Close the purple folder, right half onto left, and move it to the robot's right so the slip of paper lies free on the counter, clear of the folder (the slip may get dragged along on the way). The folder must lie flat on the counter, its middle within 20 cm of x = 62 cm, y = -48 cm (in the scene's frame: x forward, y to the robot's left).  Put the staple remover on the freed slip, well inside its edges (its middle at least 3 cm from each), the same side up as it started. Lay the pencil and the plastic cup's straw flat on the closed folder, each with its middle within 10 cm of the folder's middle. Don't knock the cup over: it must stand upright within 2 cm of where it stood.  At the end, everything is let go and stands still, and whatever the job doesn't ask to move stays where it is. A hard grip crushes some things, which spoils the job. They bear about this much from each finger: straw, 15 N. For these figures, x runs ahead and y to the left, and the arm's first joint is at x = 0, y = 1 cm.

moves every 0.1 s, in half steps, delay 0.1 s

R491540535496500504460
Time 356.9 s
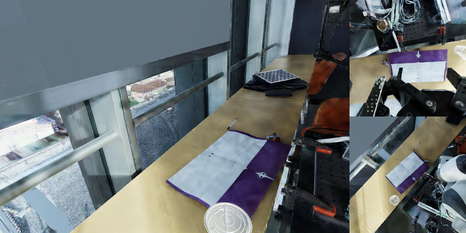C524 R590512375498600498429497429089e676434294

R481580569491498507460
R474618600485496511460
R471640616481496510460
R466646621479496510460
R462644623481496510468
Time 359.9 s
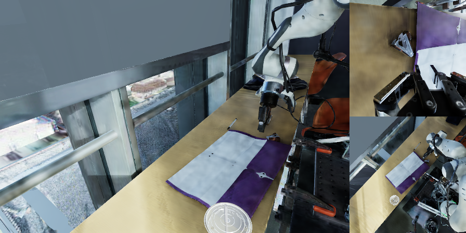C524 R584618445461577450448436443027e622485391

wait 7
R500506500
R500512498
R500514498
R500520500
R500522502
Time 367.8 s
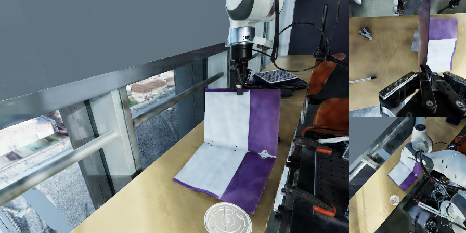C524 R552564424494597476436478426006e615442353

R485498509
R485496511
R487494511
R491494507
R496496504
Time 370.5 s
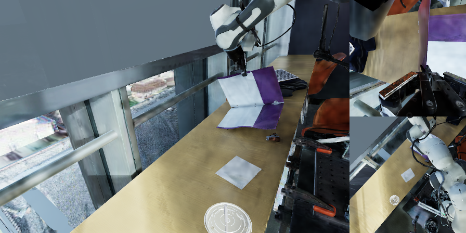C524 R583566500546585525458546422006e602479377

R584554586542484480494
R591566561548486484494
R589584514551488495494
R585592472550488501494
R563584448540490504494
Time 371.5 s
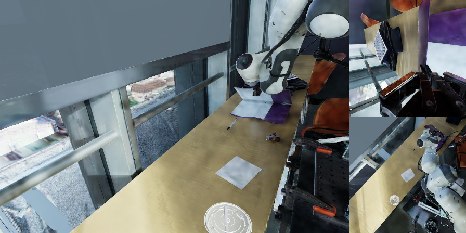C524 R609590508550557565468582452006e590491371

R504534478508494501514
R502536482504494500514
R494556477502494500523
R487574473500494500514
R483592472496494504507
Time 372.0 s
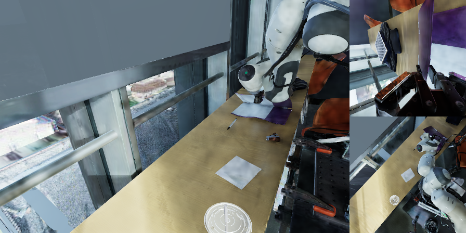C524 R609598505550554568468584457026e586498368

R478604474491494505500
R480604480487494509500
R483600486485496513500
R488580495487496513500
R490564501489496513500
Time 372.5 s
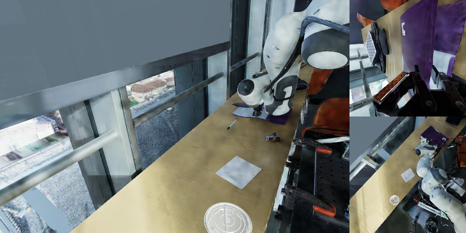C524 R607614500549558566467582453029e585506368

R490542503491496509500
R490528503493496507500
R488518501493494505500
R490516499494494503500
R490514497494494503500
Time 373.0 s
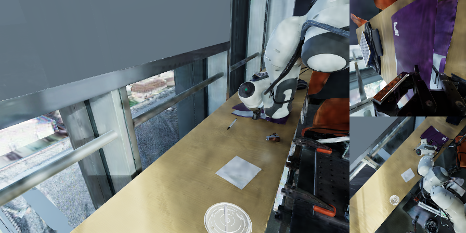C524 R607619500547560564464580452029e588508371

R492516497494494503500
R494514497494496503500
R496508498
hold
hold
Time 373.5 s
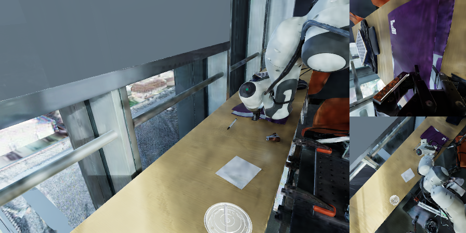C524 R606621500545563564464578449029e589508372

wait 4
R500496498
R500496498
hold
hold
R502500496
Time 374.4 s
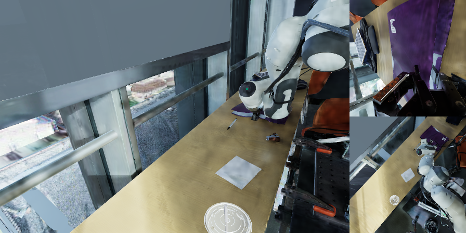C524 R606621500544563564464578448029e589508372

R504500496
R504500496
R504500496
R504500496
R504500496
R504498498
R502498498
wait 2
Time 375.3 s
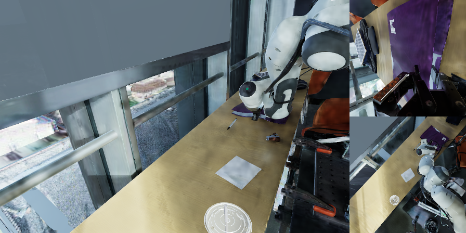C524 R606621500544563564464578448029e588507372

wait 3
R488498483
R477496468
R458470456
R443442448
R428420451500498498500
R422408454496494496500
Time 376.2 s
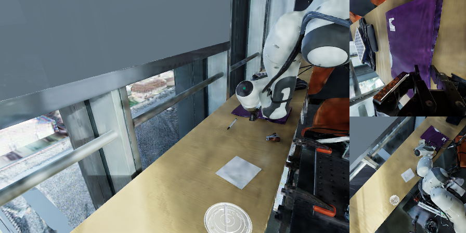C524 R599618495544564564464577447029e586503368

R435428464485476487500
R450454471474462479500
R464480477466452475500
R467494483462446474500
R461502488460442476500
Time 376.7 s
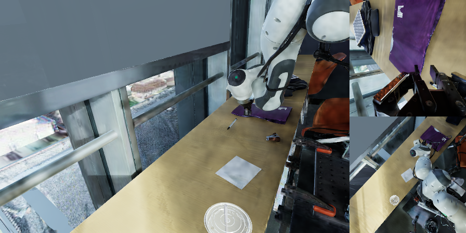C524 R586608488539567563484572433029e584491364

R455506492460440476500
R452506493460440478500
R450508495462440478500
R450508499462440476500
R454510502464442475500
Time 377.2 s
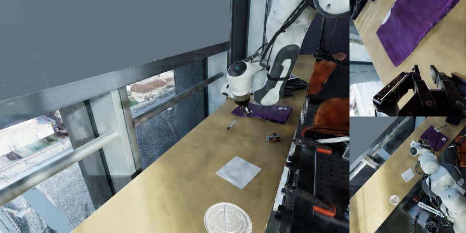C524 R577609484528578556524551417029e592483370

R456512502464442473500
R458514502464442473500
R460518502464444473500
R462522502464444473500
R468524503468450475500
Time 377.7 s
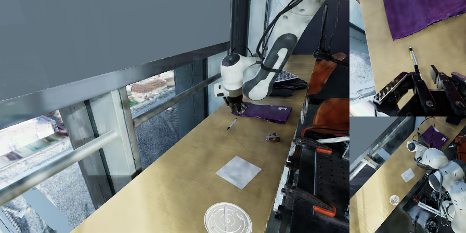C524 R566609481523587545562522425029e601480377

R472528503470456479500
R481532506475468484500
R487538509481476486500
R499542512489488491500
R505544515494496495500
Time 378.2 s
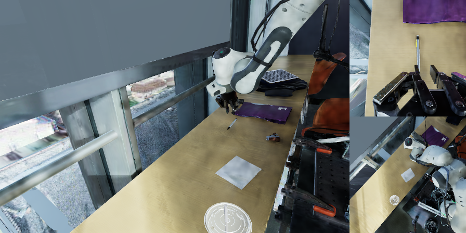C524 R559608479523591535582501443029e605480380

R511544515
R513542515
R513540513
R513538513500506502500
R511536511
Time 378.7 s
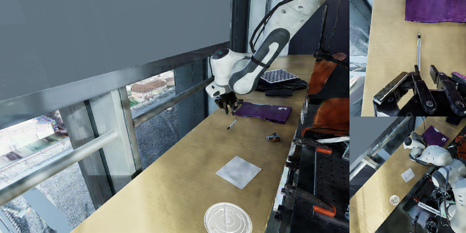C524 R559609479523591534584499445029e605482381

R507526511
R501514508
R497504506
R496496504
R498494500
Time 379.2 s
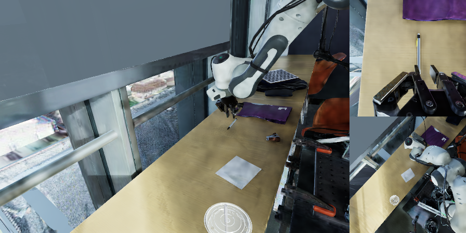C524 R560614481524591533583499444029e605486383

R500494498
R500496496
R500498496
R501498494
R503498494
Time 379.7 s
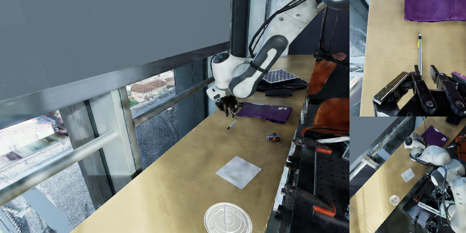C524 R560613481523591534583500444029e605487383

R503498494
R505498494
R505498494
R505498494
R502496496
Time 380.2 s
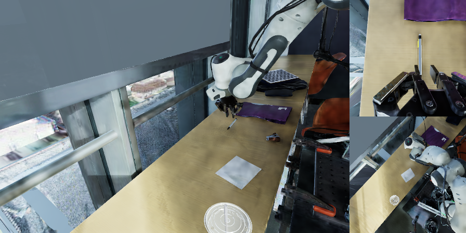C524 R560614481523591534583500444029e605487382

R502496496
R500494498
R500496498
hold
hold
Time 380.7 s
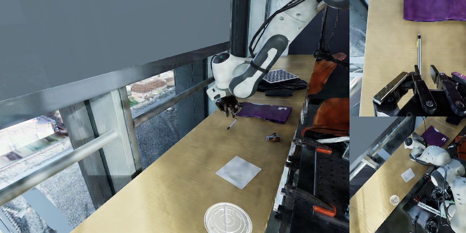C524 R560613481523591534583500444029e605486382

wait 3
R509524515
R517550530
R517552532
R514568540
R511574549
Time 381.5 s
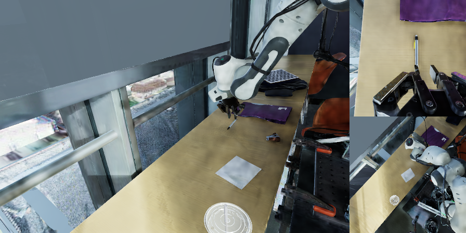C524 R563616481525591533582499443029e605488383

R506568547
R502560544
R495546536
R491536529
R490528525502496500493
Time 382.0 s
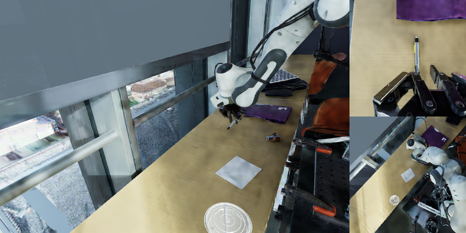C524 R566625485525591533581499442029e606496385

R492524523500496500493
R494522522500496500487
R494522520500496500492
R496520518500496500480
R496518518500496500486
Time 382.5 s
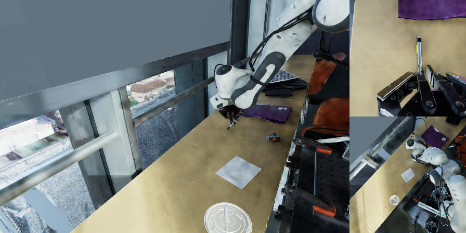C524 R565626486524591534582500442013e606498386

R497518516500496500488
R497518516
R496518518
R497518516
R499516514
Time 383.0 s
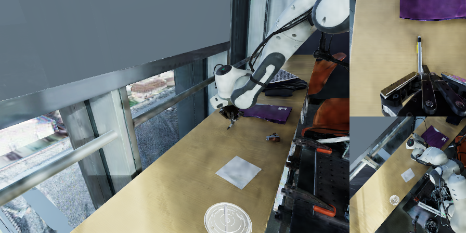C524 R565626486524591534582500443000e606499386

R499516510
R499516508
R499516506
R499516506
R513488507
R526458506
R538430506
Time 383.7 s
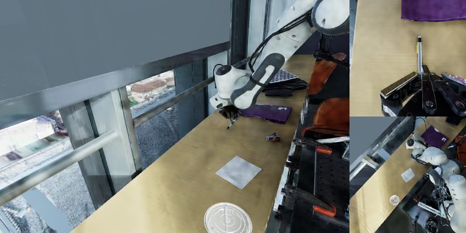C524 R565626487524591535583500444000e606499386

R546404502
R535414495
R523434488
R512460483
R506478480
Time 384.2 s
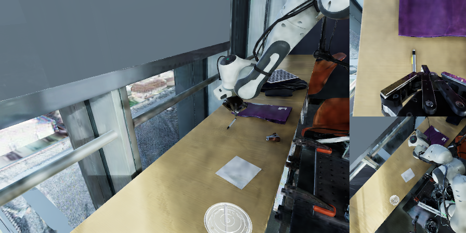C524 R570616490524590535582500443000e609491386

R505488484
R503494488
R500498496
hold
R500500504
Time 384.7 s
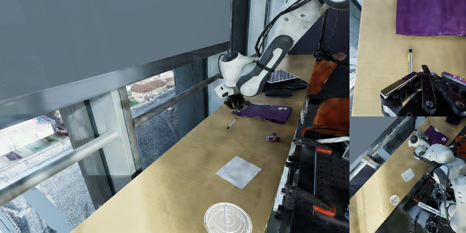C524 R571614487524591534582500443000e609486385

R499502506
R501502506
R499502506
R499502506
R498502504
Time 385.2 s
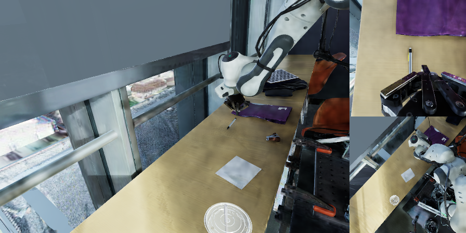C524 R571614487524591534583499444000e609486385

R498502504
R498502504
R498502504
R498502504
R498502504
R498502504
R498502504
R498502504
R498504502
R500504502
R500504500
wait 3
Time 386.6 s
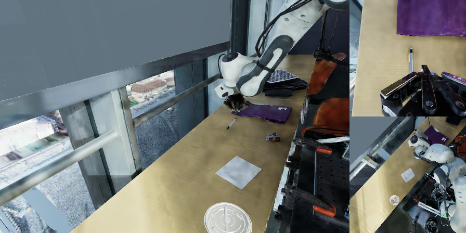C524 R571614488524591534583500444000e609487385

hold
hold
R490514501500500500530
R482528502500500500530
R478532504500500500528
R476536504500500498519
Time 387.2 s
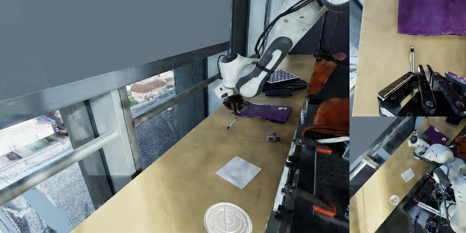C524 R570616488523591534583500444016e609488386

R477530506500500498510
R480526504
R484520504
R488516503
R488514503
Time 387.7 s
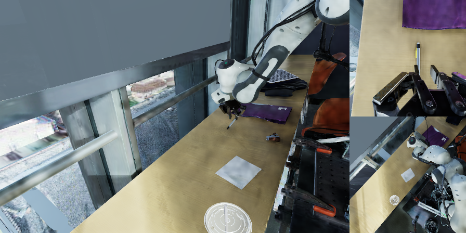C524 R566621489522591535584501445030e608495386

R488514501
R488514499
R490510497
R494506497
R496502498
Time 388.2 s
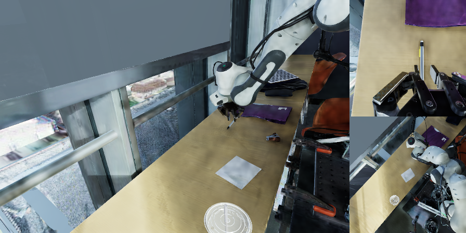C524 R564623489522591535584501445030e607498386

R498500496
R498500496
R499500494
R499500494
R498500496
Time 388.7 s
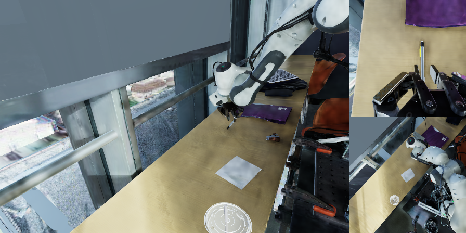C524 R564624489523591535583500445030e607499386

hold
hold
hold
hold
hold
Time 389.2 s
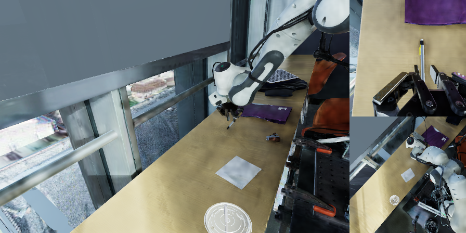C524 R564624489524591534583500444030e606499386

R504506502
R504512504
R504512504
R501516506
R501516506
R501514506
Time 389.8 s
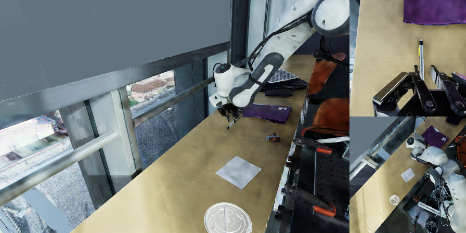C524 R565625489524591534583499444030e606501386

R501514506
R501514506
R499514506
R499516506
R499516506
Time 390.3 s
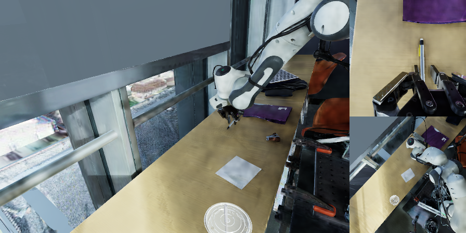C524 R565628489524591534583499444030e606503386

R500516504
R500522502
R500500500
R500500500
hold
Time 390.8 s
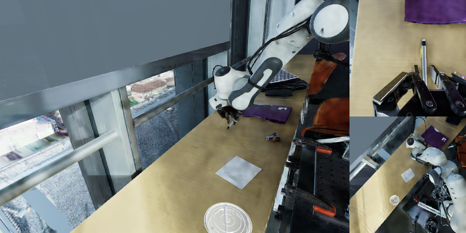C524 R564628490524591535583500444030e607505387

hold
R500500498487500509500
R500500496476500516500
R500502496466498523500
R502502498461498528500
R502504502472498523494
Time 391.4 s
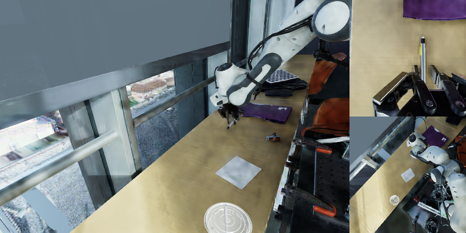C524 R565628489518595524583498444030e610505388

R498506504485498515494
R492510501493498507486
R486510497498498504491
R486508495498500504478
R492508495498500504486
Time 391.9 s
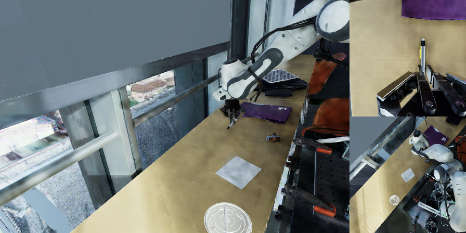C524 R565628490511598516583499444013e615507391

R492508495498500502488
R494508495498500502493
R494508495498500502493
R494506495498500502493
R494508495
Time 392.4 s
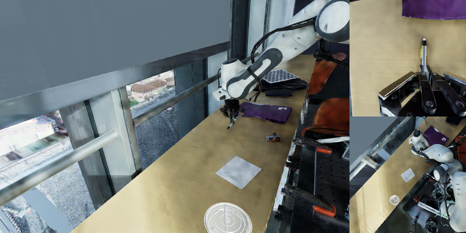C524 R565628490511598516583499444008e615508391

R496506496
R496506496
R498506496
R498506496
R500506496
R500506496
R500506496
R500506496
R500506496
R500506496
R500506496
R508478497
R516448498
R534430499502508502493
